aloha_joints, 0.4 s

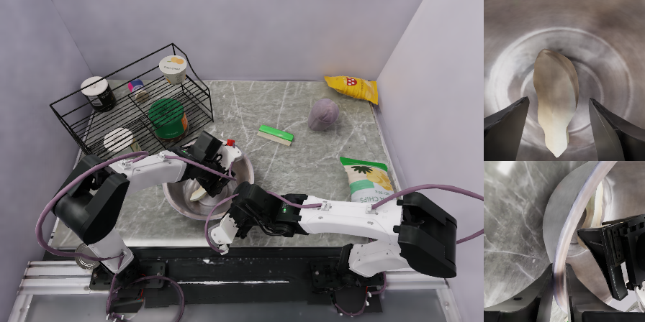R joints 66 81 44 -13 -2 -71, 168 12 101, 23 61 -76, 59 53 61, 15. L joints -38 99 56 -20 6 13, 281 77 40, 30 -37 -88, -79 -61 -1, 69. Camera -123 8 861, 51 -2 -86, -1 -100 2
[-0.660, 1.722, 0.970, -0.345, 0.104, 0.226, 0.80, 1.145, 1.414, 0.760, -0.221, -0.035, -1.231, 0.17]

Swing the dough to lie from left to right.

[-0.645, 1.754, 0.920, -0.253, 0.131, 0.232, 0.71, 1.145, 1.414, 0.760, -0.221, -0.035, -1.231, 0.08]
